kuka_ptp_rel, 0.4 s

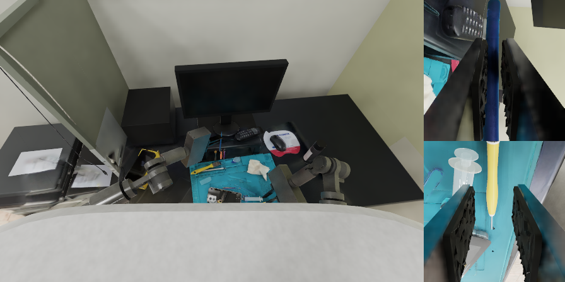R joints 104 -89 -80 -87 20 110 72, 307 -249 72, -10 36 -93, -97 -23 1, 21. L joints -97 -87 150 -93 11 26 -111, 531 -30 235, 58 -73 -36, 24 -27 93, 7. Torso joints 371. Base. Camera 63 0 909, 56 0 -83, 0 -100 0

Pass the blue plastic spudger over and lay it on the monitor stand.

R: GRIP(21.3)
L: PTP_REL {A1 -4.15, A2 1.72, A3 2.42, A4 -4.31, A5 -0.33, A6 12.92, A7 4.85}
L: GRIP(1.8)
